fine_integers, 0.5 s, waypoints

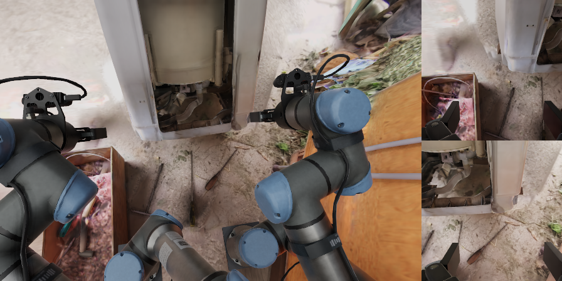R 366 -271 684, 48 2 -88, 0 -100 -2, 88. L 374 258 672, 47 -4 -88, -4 -100 2, 88. Camera 74 -4 1242, 38 -13 -92, -16 -98 8
36623,-27086,68364,-30239,68,-7760,8760,37448,25774,67183,30192,-560,7585,8760

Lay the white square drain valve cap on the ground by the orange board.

41876,-25900,67364,-30239,68,-7760,8760,37448,25774,67183,30192,-560,7585,8760
